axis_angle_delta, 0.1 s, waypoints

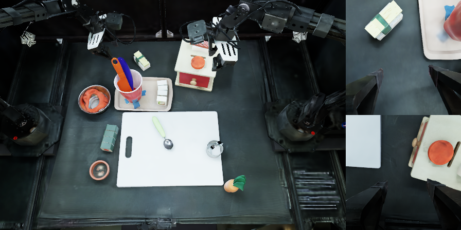R 147 -160 223, -2 24 -97, 100 9 0, 50. L 282 186 110, -9 -44 -89, -99 10 6, 60. Camera -309 -28 843, 40 -1 -91, -2 -100 0

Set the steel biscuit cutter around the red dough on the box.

right position: -4.6 -0.4 -0.3; rotation: -0.03 0.07 1.00 4.4; gripper: 5.0
left position: 0.6 -1.4 0.7; rotation: -0.16 0.01 -0.99 6.8
